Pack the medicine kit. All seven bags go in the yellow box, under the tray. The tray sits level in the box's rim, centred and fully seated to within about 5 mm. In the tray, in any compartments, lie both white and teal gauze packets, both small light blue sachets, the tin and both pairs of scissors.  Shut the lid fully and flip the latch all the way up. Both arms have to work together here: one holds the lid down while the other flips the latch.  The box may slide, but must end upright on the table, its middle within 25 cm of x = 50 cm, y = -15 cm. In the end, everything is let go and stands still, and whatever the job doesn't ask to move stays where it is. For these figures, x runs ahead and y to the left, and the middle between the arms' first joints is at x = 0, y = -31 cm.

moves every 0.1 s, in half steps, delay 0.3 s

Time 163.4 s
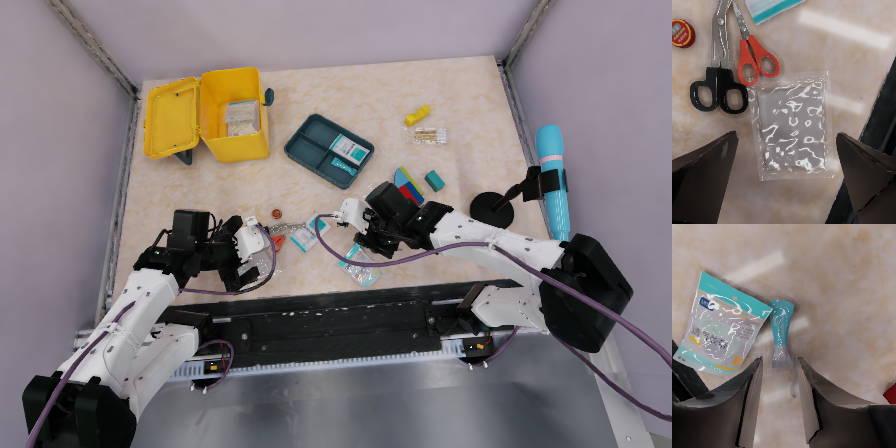C571 R514701308454588515532500595035 L441699297559577525539501408092

R496522504 L499534488
R496522504 L499534488
R498524502 L499534486
R498518502 L499528486
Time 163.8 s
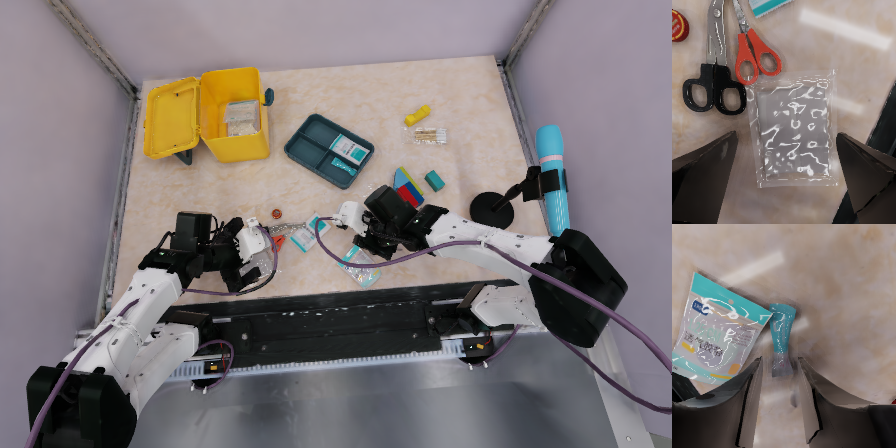C571 R514704308454588515532500595035 L441702298558577526540501408092

R498514502 L497524486
R498508504 L497520484
R498508502 L497520482
R500508500 L499520482494500500500
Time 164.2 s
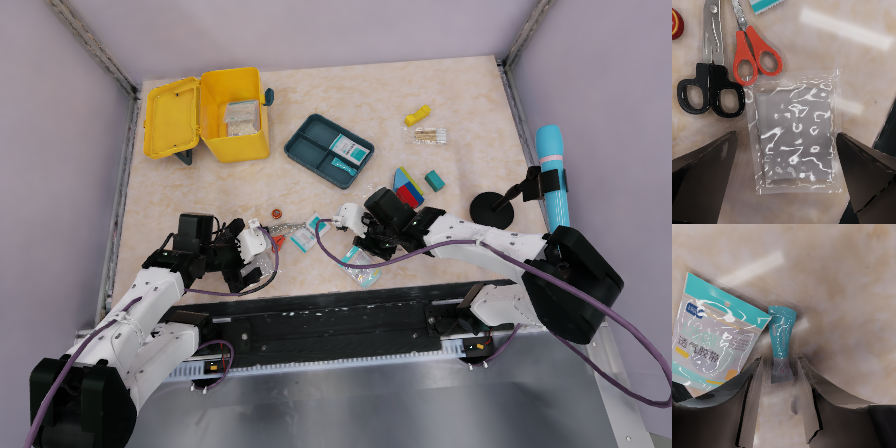C571 R514706308454587515532500595035 L441704298558577526540501408092

R500510500 L499520482494500500500
R500508500 L499516484
R500504500 L499510490
R502504500 L500504496
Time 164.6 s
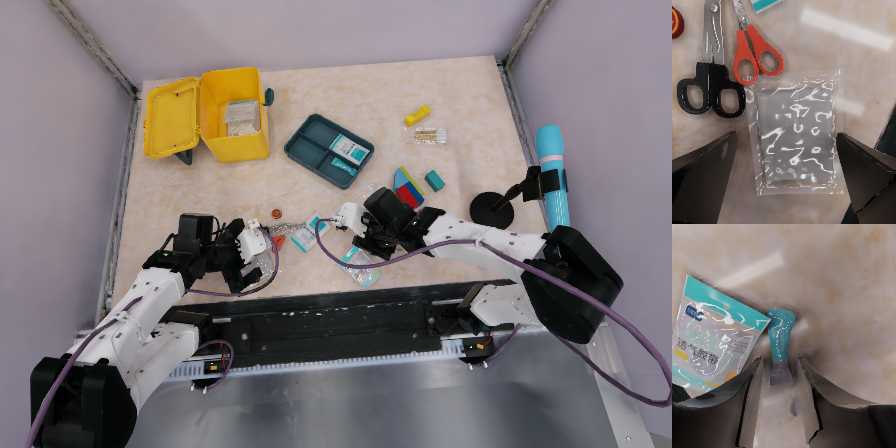C571 R514707308454587516532500595035 L440705298558577526540501408092

R502504498 L500504494
R502504498 L500504494
R502504498 L500504494
R502504498500500500466 L500502494498500500460
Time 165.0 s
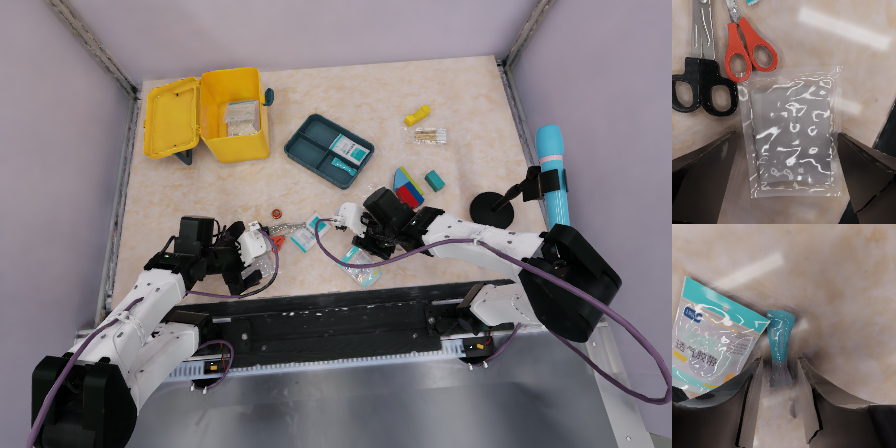C571 R513707308454587516532500595035 L440706297558577525540500409092

R502504498500500500466 L500502494498500500460
R502504496498500500478 L498504494498500502460
R504504494498500498481 L498504494498500502460
R504504494498500498481 L498504494498500502460
R504504494498500498481 L498504494498500502460
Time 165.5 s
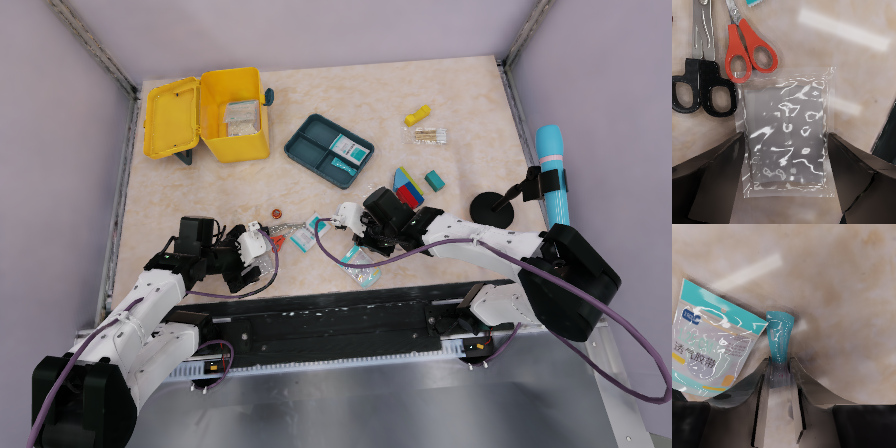C571 R513707309454587516532499595020 L440706297559577525540500409075

R504504494 L498504494
R504504496 L498504494
R504504496 L498504494
R504504494 L498502496
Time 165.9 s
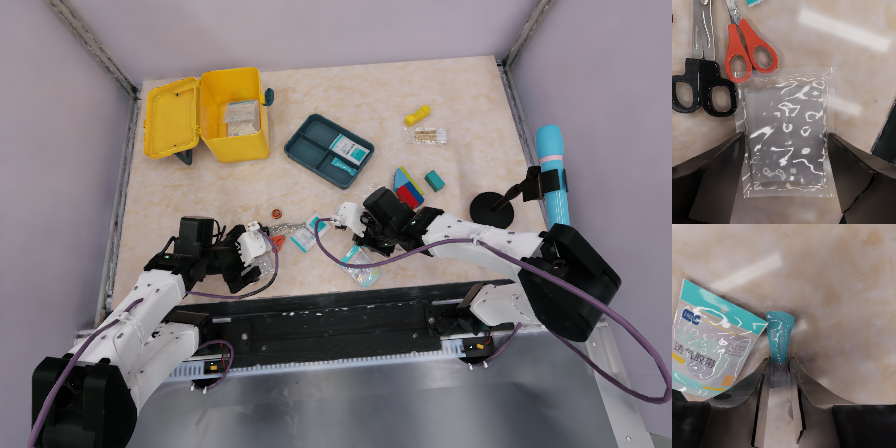C571 R513707309454587516532499595020 L440706297559577526541500409075

R504504494 L498504496
R504504496 L498502496
R504504494 L498502496
R504504494 L498502496
R504504496 L498502496
R504482496 L498474496
R504460496 L498446496
R502446502 L498416498498494500490
R497432510498502500490 L503390510502490496490
R486426521 L508382521509488493490
R481424533504504506490 L506386527507484492490
R483428541504506506490 L503392534505480492490
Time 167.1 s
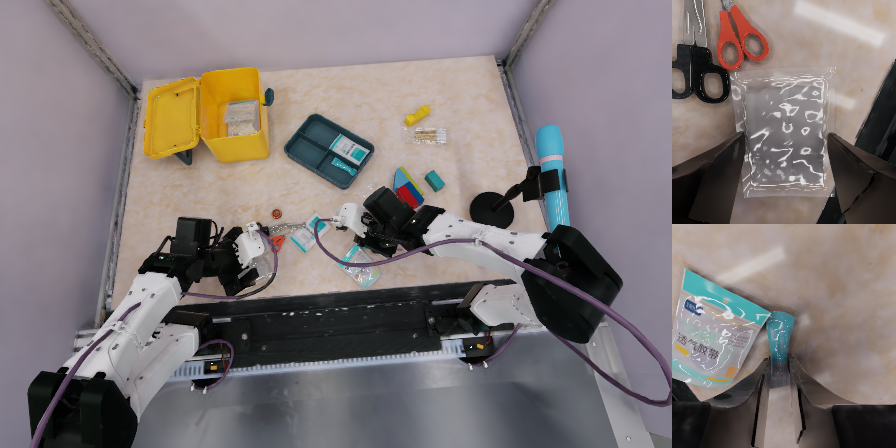C571 R515705307456589514532501595020 L439702294556579524543497410075

R483432543504506506490 L501398542505478492490
R482444555504508504490 L495410564507476490490
R479460561502510502490 L492424582509474491490
R479468563502510502490 L487432593511474491490
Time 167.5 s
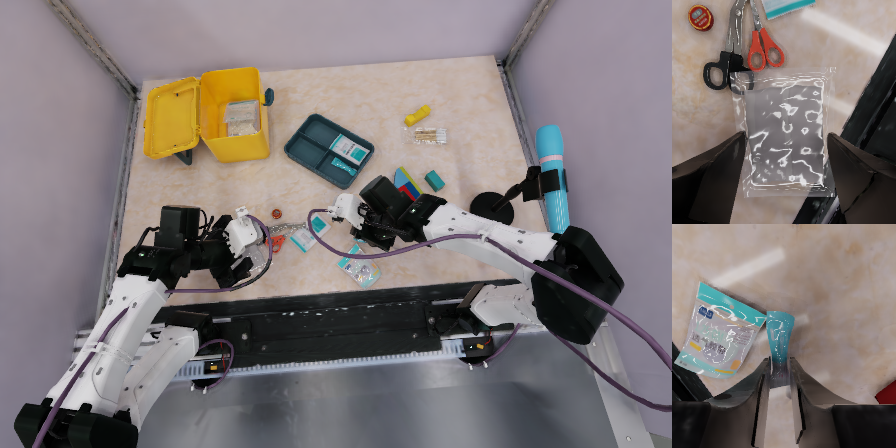C571 R512698310456588515532501595020 L439689297554579529550498413075

R477466568504510504490 L484434605513472491490
R476462572504510504490 L483432617519472491490
R476458574506510506490 L482426623525472492490
R474460576506510506490 L484424629527472492490
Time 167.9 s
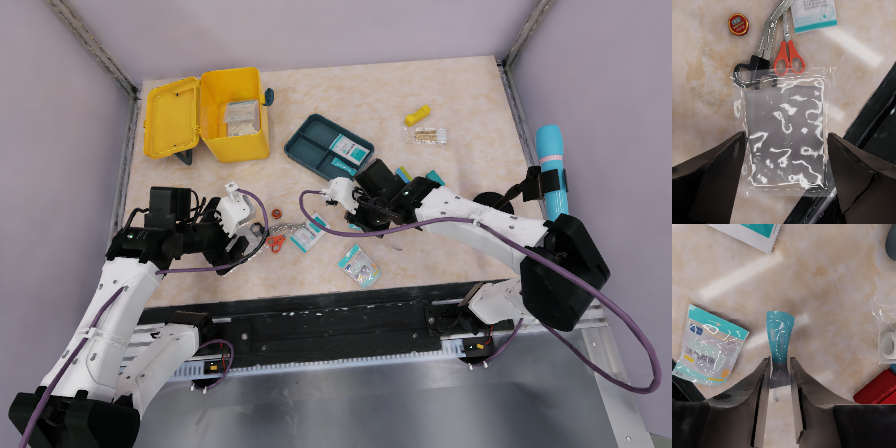C571 R509695317457589516536501593021 L437683303551580532560493420075

R478462573504510504490 L482426631527472492490
R476462572504510504490 L482426631527474494490
R476462572504512504490 L482426633529472494490
R478460573504512504490 L481426635529472494490
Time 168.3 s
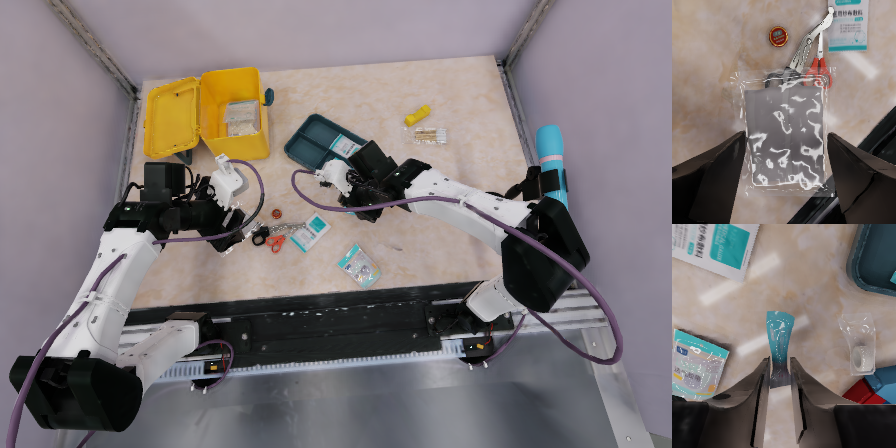C571 R506693327457589518540501592021 L434679315547580537570492429075

R480460571504512504490 L484426633529472494490
R482460573504512504490 L481426635529470494490
R484462573504514502490 L483426637529470494490
R486462571504514502490 L484426633529470494490
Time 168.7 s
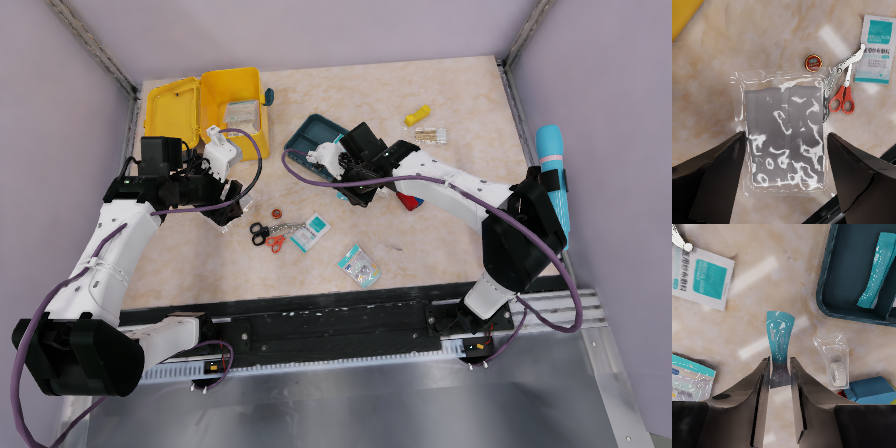C571 R501692336458589519544501590021 L432676328542580543578493438075

R486462573504514502490 L485426637531470494490
R488462573504514502490 L485426637531470494490
R488462573504514502490 L488426633531472494490
R493474562504512500490 L489426636530472496490
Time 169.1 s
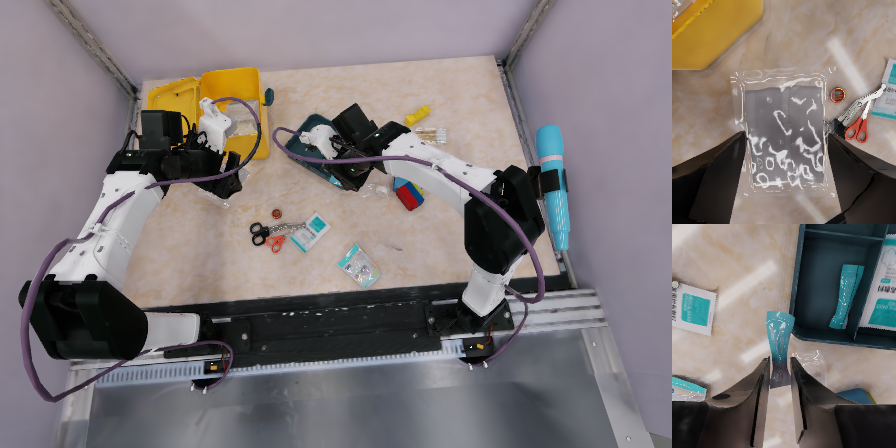C571 R497690345458588521547502588021 L430674342535579549586493449075

R498486548504510500490 L491424636530470496490
R503492538504508500490 L494424634528472496490
R503496536506508500490 L494424634530472496490
R501496538508508503490 L498424632528472496490
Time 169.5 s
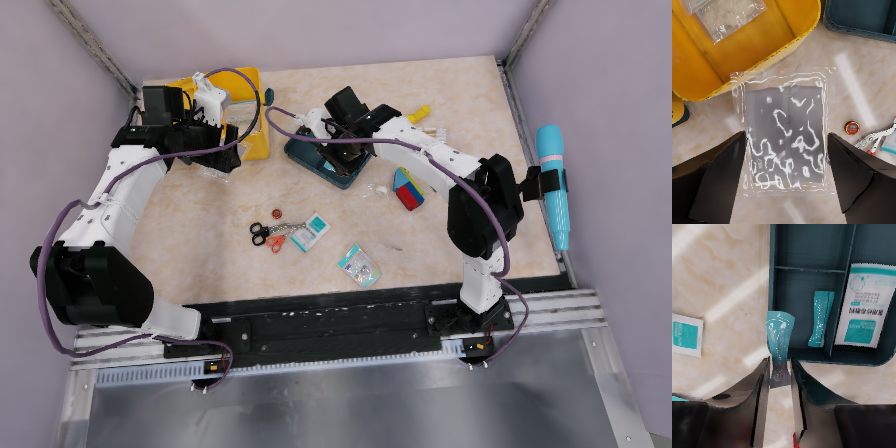C571 R494689354459588523551502586021 L427672356528579555592495461075

R499494540508508505490 L498428624528474496490
R499496540510508505490 L498428624526474496490
R499500538512506505490 L497430618524472496490
R499502534511506507490 L497432612522472496490
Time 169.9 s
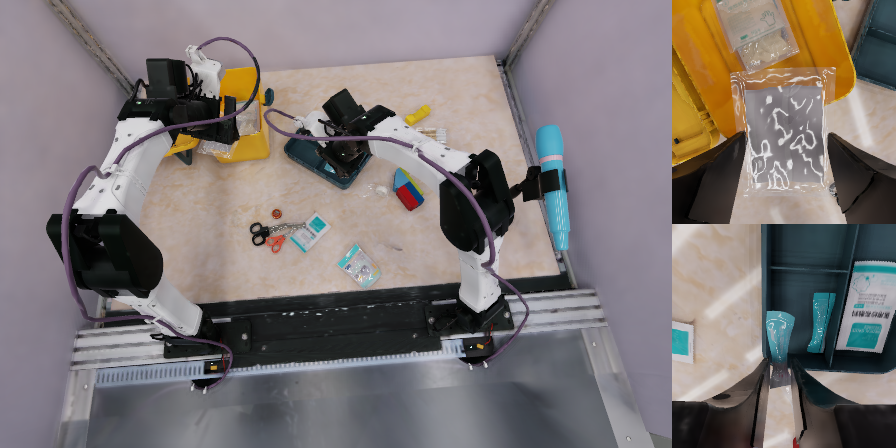C571 R494694354461590521552503585021 L425669372518577562597497475075

R500496530510506507490 L497434610522472496490
R504492526508506505490 L496440600520474496490
R502484526508504505490 L497442592520476496490
R504480526508504505490 L498448572518480497490
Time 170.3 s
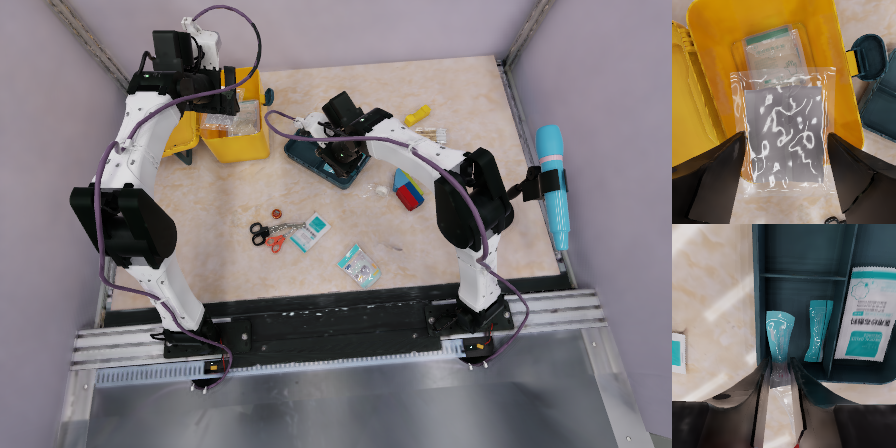C571 R493697356461589522553502585021 L424666388510574567599498487075

R504480524508504505490 L500462552516482497490
R504480524508504505490 L503472538516484497490
R502482522508504505490 L503476534516486497490
R501482516506502502490 L503474536518488497490
